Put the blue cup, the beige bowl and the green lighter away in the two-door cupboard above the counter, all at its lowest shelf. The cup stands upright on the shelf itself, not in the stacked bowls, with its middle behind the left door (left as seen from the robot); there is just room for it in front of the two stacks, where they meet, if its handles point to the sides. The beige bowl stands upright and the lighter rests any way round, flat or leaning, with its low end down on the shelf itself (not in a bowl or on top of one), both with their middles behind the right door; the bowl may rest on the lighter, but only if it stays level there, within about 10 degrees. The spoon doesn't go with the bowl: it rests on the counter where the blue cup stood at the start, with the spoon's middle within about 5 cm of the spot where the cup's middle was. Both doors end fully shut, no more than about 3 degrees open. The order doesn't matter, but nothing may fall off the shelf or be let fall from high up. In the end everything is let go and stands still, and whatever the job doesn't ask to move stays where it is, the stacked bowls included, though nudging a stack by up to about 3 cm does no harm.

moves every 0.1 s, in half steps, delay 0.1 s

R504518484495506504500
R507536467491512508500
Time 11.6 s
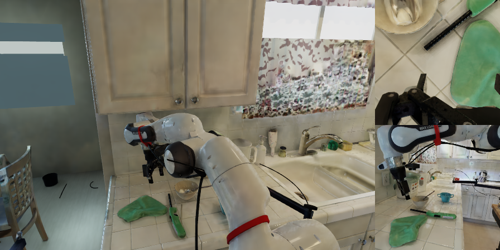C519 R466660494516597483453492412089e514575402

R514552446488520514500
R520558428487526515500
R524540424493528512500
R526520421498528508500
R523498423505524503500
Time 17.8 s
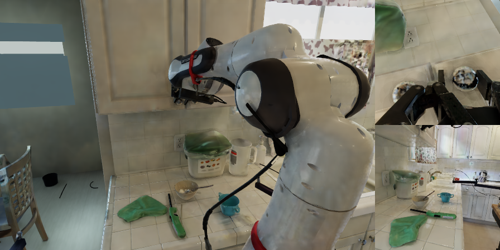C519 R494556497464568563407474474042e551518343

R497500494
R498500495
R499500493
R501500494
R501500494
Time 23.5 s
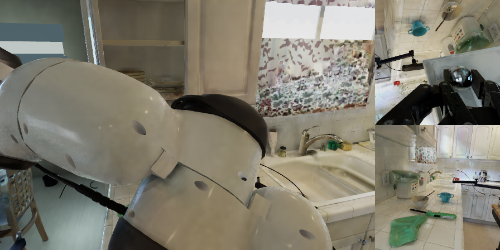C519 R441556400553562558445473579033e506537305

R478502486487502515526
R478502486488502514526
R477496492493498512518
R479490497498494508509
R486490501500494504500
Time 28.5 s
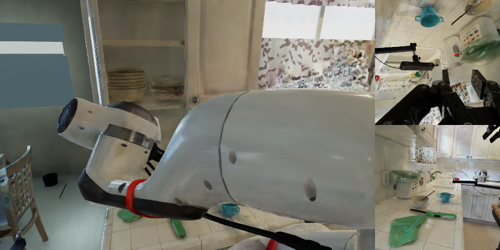C519 R494583408547561564428484567034e551533285

R561554583476504505500
R561556587476506505494
R560558589474508506500
R565564596474510506493
R569572601474510506500
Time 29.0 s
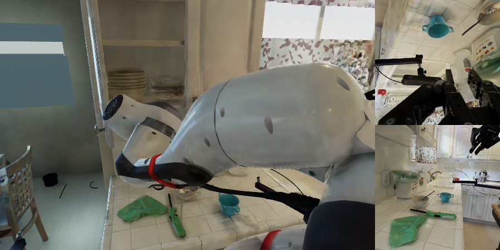C519 R506594422546571553432490573027e548528295

R579588613472512505500
R588602621471514507500
R591612624472516505500
R590618626475518504500
R582622624480518503500
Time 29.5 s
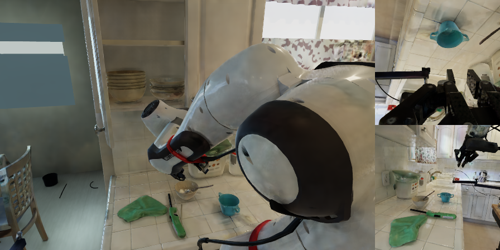C519 R524613441548579537440499580024e542521316

R576626621486520501500
R571634614493522501500
R568640607499524497500
R559636595505524496500
R553630585510522494500
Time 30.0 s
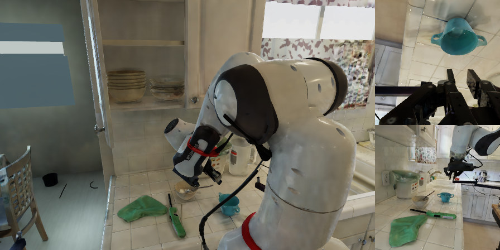C519 R540641459555579527450505587024e542520349

R537596569512518495500
R525564553514514496500
R514526540511510497500
R510498531508508498500
R509484525508506498500
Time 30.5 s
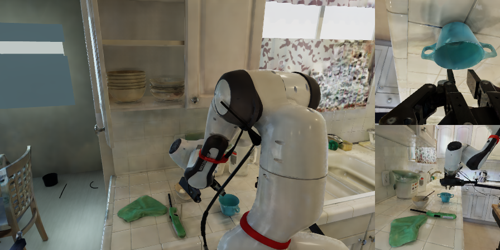C519 R543653464558577528455502589024e545524365

R511480522506506497500
R511482518504504497500
R510484515504504497500
R511484513504504497500
R512486511
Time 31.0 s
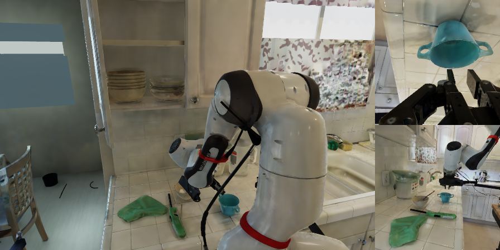C519 R543652466558576528455500590024e545524366

R509490508
R507494504
R503498502
hold
hold
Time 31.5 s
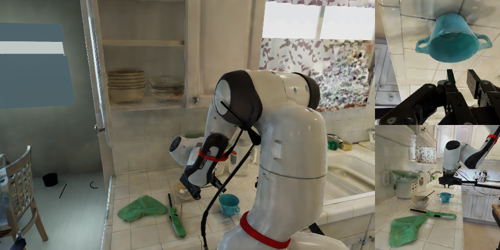C519 R545651467559576528457500590024e545525367

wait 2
R511536501498498499500
R525572505498494499500
R538604510497494501500
R544624511497494505500
R541608516496496507500
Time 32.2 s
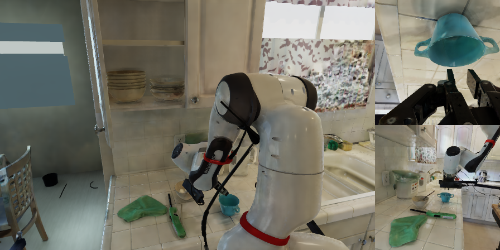C519 R551663468560574530454501589024e547528373

R535582524499498506500
R527558529
R522546531
R512532523
R505522516
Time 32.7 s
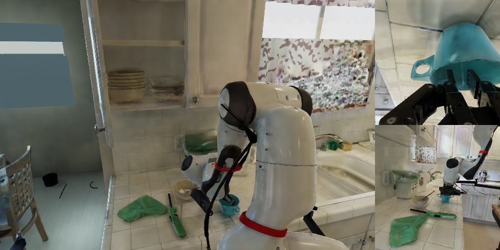C519 R557672471560574530454501589024e550533381

R499514511
R494510506
R494508503
R494508503
R496506503
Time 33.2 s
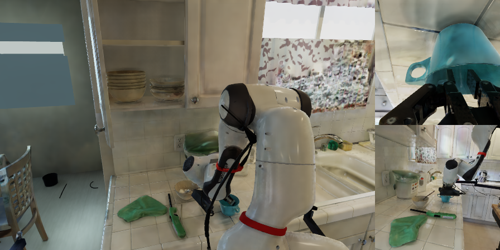C519 R557673472559575530454500589024e550534383

R497504501
hold
hold
hold
hold
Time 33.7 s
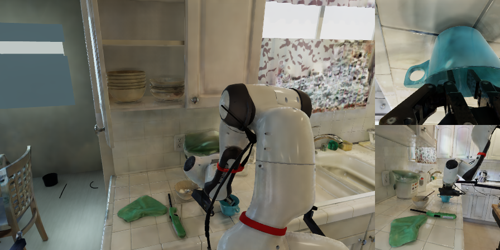C519 R557673472558576530454500589024e551534383

R500500500500500500540
R500500500500500500540
R500500500500500500540
R500500500500500500540
R500500500500500500535
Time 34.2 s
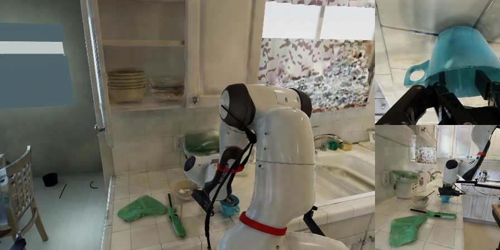C519 R557674472558576530454500589057e551534383

R500500500500500500526
R500500500500500500520
R500500500500500500520
R500500500500500500520
R500500500500500500520
R500500500500500500520
R500500500500500500520
R500500500500500500520
R491462500501496498520
R483424502501494498520
R462370499500486496520
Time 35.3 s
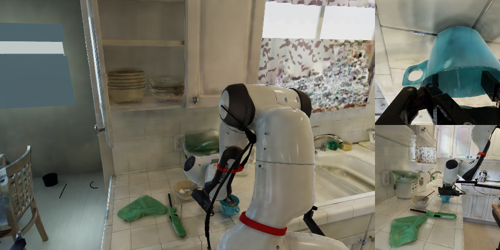C519 R556670474557575532452499588067e549531378

R445326492499478493520
R427308479499472490506
R421306465498470487500
R421316458498468487500
R426328456497468485500
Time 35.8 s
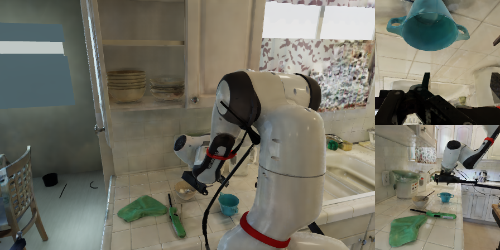C519 R539638477552573545437498577080e545523361

R429336460495468484500
R429342463494470485500
R426346468493470487500
R423346473492468489500
R419348482492466491500
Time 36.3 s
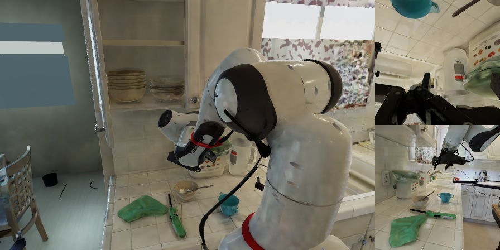C519 R522609476544570556421500562080e542518342

R414350490491464492500
R411356498490464497500
R408360504490462501500
R407366510489460503500
R404368515488458505500
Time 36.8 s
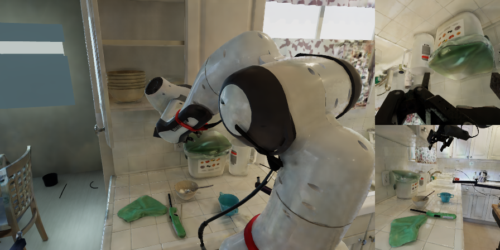C519 R503580478528571565409499540080e542518334

R402370519490454506500
R399372521491452504500
R395374524492452502500
R393378527493450501500
R397394527492454498500
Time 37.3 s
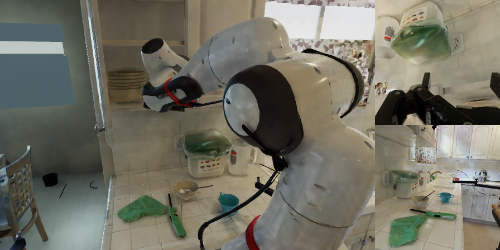C519 R486556481508571570401496515080e543518334

R407406526493458496500
R429436520491466495500
R447460514491474495500
R468486507489484496500
R481502501489490496500
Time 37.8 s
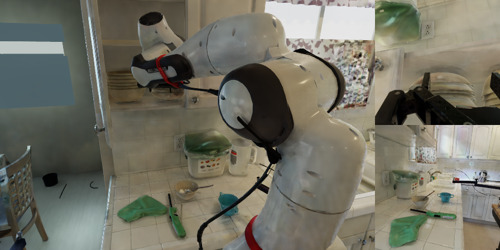C519 R475541485496570571400497497080e542518340

R489510496490494497500
R491510492490494497500
R492510491490496497500
R494508490492496498500
R494508490492496498500
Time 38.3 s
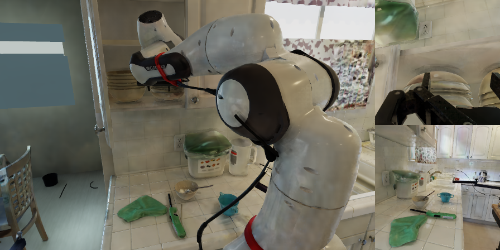C519 R474541486496572569400498496080e541518342

R495508493494496499500
R496506495494496499500
R497504498
hold
hold
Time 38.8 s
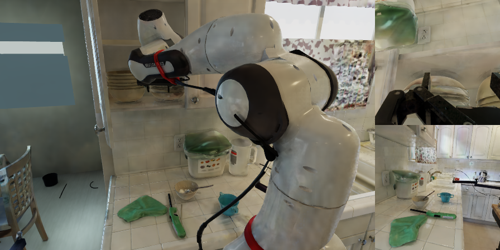C519 R473542485495574567400499494080e541518343

hold
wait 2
R519534499495512502500
R536568502486522504500
R563616503478540506500
R585652504475554509500
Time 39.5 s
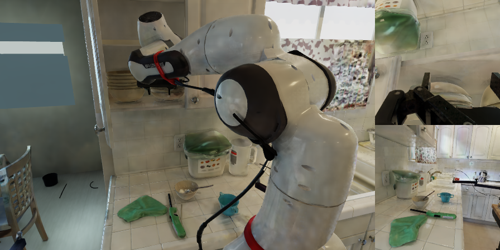C519 R476549485499578562400498501080e541519345

R600668501475562509485
R607670498478564506485
R610662493482564504476
R609656490487564499486
R609650486490564497478
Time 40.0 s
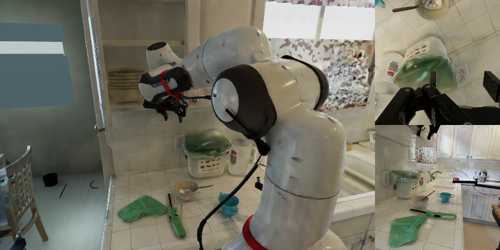C519 R494584484516589542408498540055e541520351

R609648481493564496485
R611648478497564494480
R612648476498564492489
R614646472501564489483
R613644470504562489492
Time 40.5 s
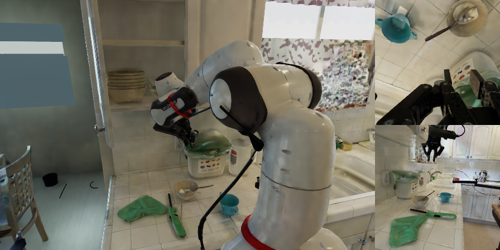C519 R511609481531591528427504569031e541522357

R614642465508560486494
R614640461511558485500
R613636458515556486500
R611634457518554485500
R602620461520548484500
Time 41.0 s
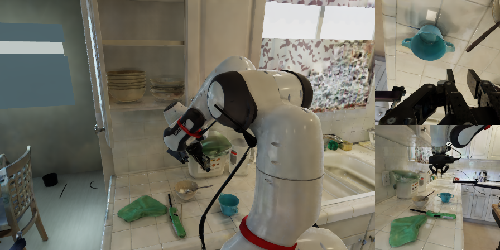C519 R533638473549586513460509591025e541525366

R592610462521542487500
R569580472521532491500
R549554482520524493500
R530524492516512495500
R515508497514506499500
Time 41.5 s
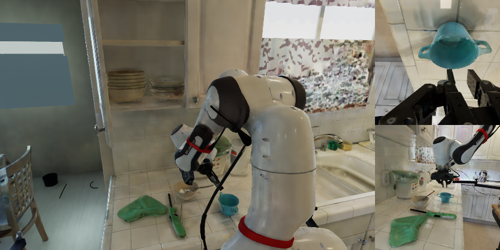C519 R543651469556582509477505597025e541527371

R509500500512502500500
R507500499511500501500
R507500499509500500500
R507500499509500500500
R508500498509500500500
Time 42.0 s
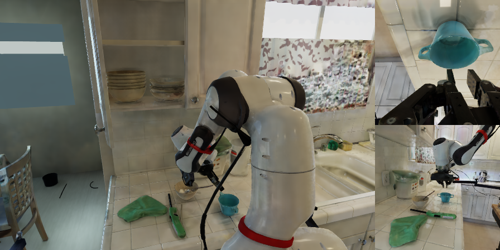C519 R543651469556582510478503598025e541527371

R507500495507498499500
R506498494
R504496493
R503494495
R501494498
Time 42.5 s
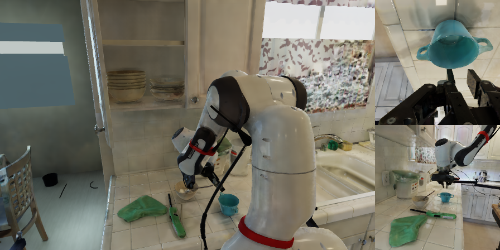C519 R544651469556582512478501597025e541527371

hold
hold
hold
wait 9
R512538502499496502500
R526574503499492502500
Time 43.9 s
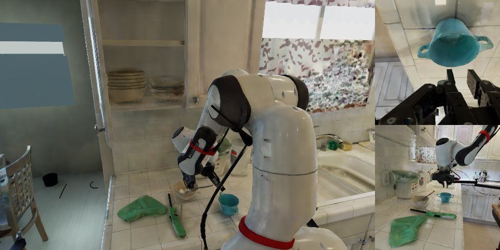C519 R545652469556582513476500597025e542528372

R540604502499490502500
R547620501499490502500
R543600506
R535574511502500501500
R531552515
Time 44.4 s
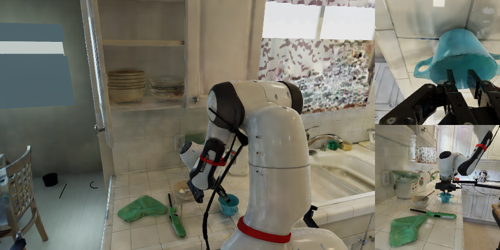C519 R553671469555582515471502596025e543532379

R528540520
R518524521
R510514519
R502504517
R498500515
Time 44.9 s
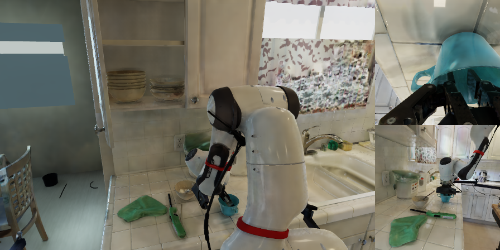C519 R556675470555582515471502596025e543534383

R497498514
R499500511
R499500506
hold
hold
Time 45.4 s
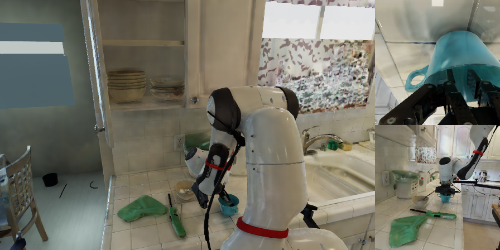C519 R556675471555582516472500596025e543535383

hold
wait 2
R500500500500500500540
R500500500500500500540
R500500500500500500540
R500500500500500500540
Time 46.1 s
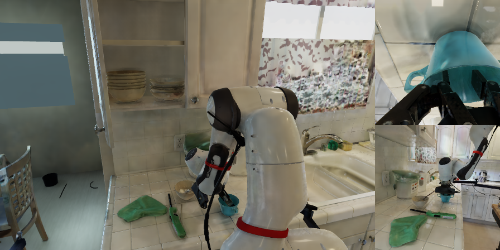C519 R556675471555582516472500596046e543535384

R500500500500500500535
R500500500500500500526
R500500500500500500522
R500500500500500500522
R500500500500500500522
R500500500500500500522
R500500500500500500522
R500500500500500500522
R500500500500500500522
R500500500500500500522
R500500500500500500522
R500500500500500500522
R500500500500500500522
R498474499500500500522
R498450499500500500522
R497432498500500500522
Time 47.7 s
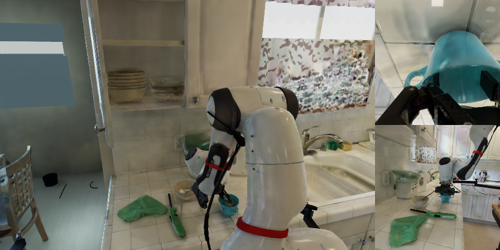C519 R556673473555582517472499596058e543534382

R497420494498500499522
R497436485497500498522
R499456477494500499522
R500476472492500498522
R502488469491500500522
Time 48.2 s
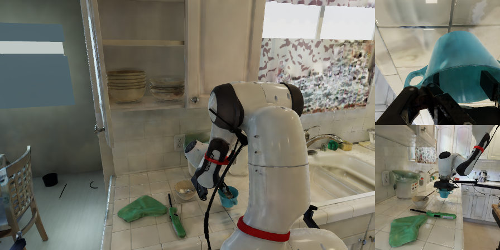C519 R556666475555581519472496596058e544532379

R501490470491500500522
R500488472491500500522
R499486477494500499522
R500486484496500500522
R500492491498500499522
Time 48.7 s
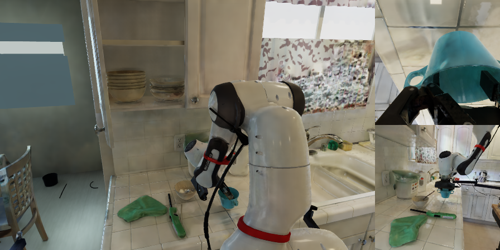C519 R556664471555582516472500596058e544531378

R500496496498500499522
R500502500500500500522
R499504502500500500522
R501504503500500500522
R500504504500500500522
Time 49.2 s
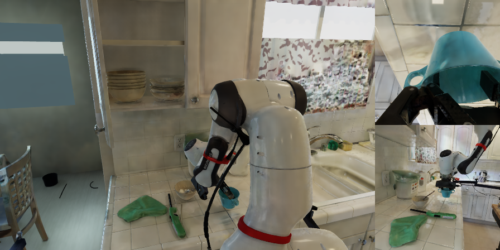C519 R556664471555582516472501596058e544530377

R500504504500500500522
R500504504500500500522
R500504504500500500522
R500504504500500500522
R500504504500500500522
R500504504500500500522
R500504504500500500522
R500502504500500500522
R500502504500500500522
R500500504502500501522
R500500504502500501522
R500500504500500500522
R501500503500500500522
R499500502500500500522
R500500500500500500522
R500500500500500500522
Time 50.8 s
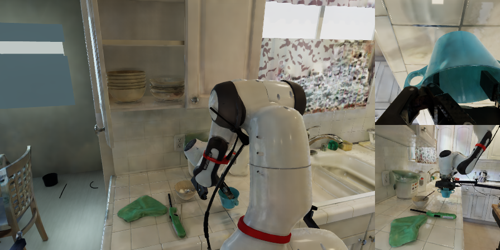C519 R556664471555582516472500596058e543530376

R500500500500500500522
R485464503500496500522
R468428505501492503522
R438378509499480502522
R415338505499470502522
R400318503498462499522
R396318501498458499522
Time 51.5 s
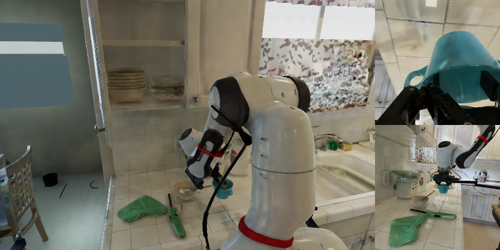C519 R544647476551583522460500592058e543526369

R399328500498456499522
R402340502497456496522
R407346503497456496522
R408350505497456496522
R408350505497454496522
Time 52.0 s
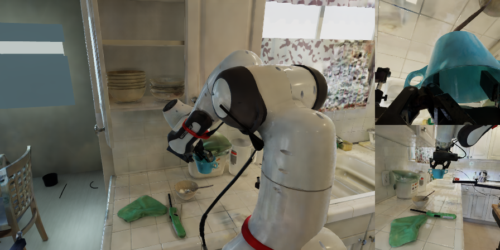C519 R523617479542583536435499576058e542520354

R409348506497454496522
R408348504500454496522
R408348504502454497522
R409348502502454497522
R410348500504454497522
